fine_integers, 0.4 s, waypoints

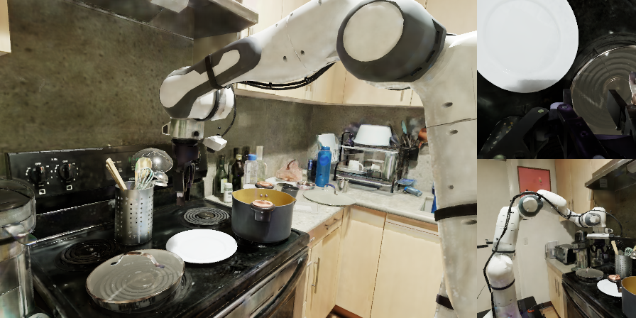R 631 -48 197, 0 3 -100, -52 85 3, 42. Camera 86 464 441, 57 -80 -17, -81 -59 6
63126,-4800,19666,-8541,30187,474,4183

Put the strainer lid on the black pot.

64503,8662,13174,-8119,30345,48,4155
